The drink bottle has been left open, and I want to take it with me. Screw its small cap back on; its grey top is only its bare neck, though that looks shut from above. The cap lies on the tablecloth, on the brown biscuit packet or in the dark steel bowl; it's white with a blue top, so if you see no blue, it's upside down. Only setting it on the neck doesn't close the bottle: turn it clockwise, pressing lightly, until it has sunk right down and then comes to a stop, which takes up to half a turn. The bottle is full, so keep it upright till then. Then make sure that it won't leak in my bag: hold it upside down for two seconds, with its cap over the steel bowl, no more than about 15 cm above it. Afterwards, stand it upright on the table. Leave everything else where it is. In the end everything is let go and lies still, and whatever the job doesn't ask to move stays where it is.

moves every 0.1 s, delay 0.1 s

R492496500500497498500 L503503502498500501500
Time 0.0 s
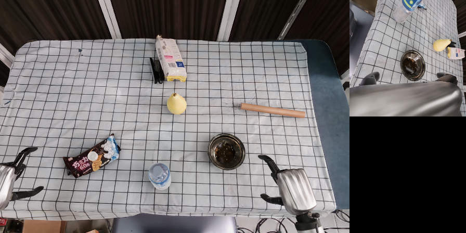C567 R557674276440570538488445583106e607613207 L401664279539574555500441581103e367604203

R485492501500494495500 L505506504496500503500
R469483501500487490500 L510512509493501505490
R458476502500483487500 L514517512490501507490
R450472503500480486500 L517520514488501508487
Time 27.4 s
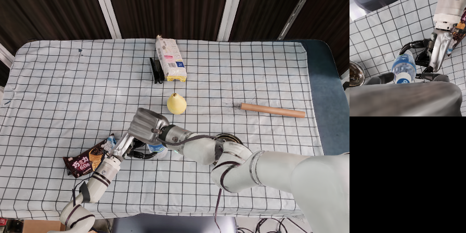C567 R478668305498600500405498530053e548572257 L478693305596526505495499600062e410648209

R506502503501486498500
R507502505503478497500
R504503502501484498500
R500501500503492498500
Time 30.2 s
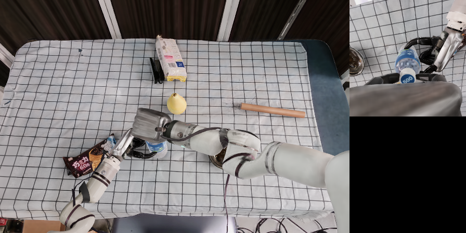C567 R479668306501600504402501520029e558578258 L477693305597525505495500600062e410648209

hold
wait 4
R500504500500504500490
R500505500500508500490
R500505499498513501490
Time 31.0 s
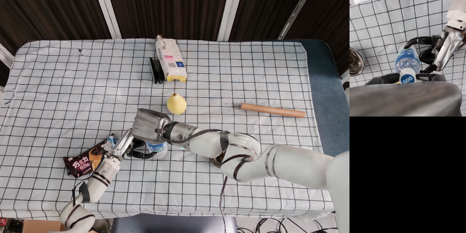C567 R479668306501600506403500523029e558578258 L477693305597526505495500600062e410648209

R500500500500500500490 L502499499
R500500500500500500490 L502499499
R503502501 L502500499
L502500499
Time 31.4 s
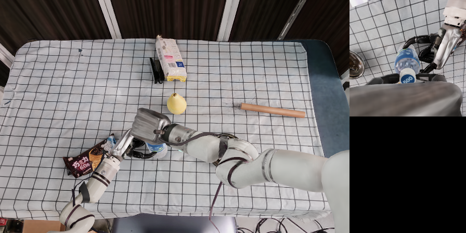C567 R479668306501600507404499528029e557577258 L477693305596526505495500600062e410648209

L502500499
L502500499
L502499499
L502499499
L502500499
L502500499
L502500499
R501499501500500500520 L502500499
R501497501500500500520 L502500499
R504487501500501500539
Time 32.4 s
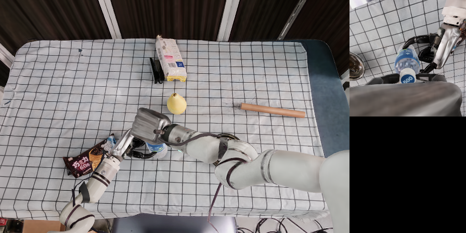C567 R479668306501600506404499529037e557575257 L477693305596526505495500600062e410648209

R506479499500502501527
R521477500501506505523
R536481500501509509514
R556493500500514513513 L501493499
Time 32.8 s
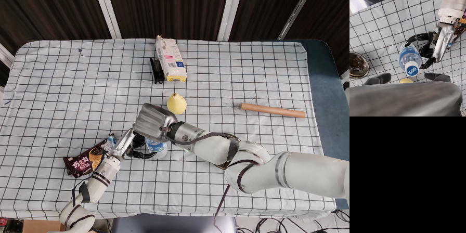C567 R486660305494600507407492536068e565573254 L477693305596526505495500600062e409648208

R565499500500517516508 L501486499e489497498
R570504499500519516510 L503472501498500497490e485496497
R569504499500519516508 L505459503495499491490
R568504497500518517510 L513456504490501484490
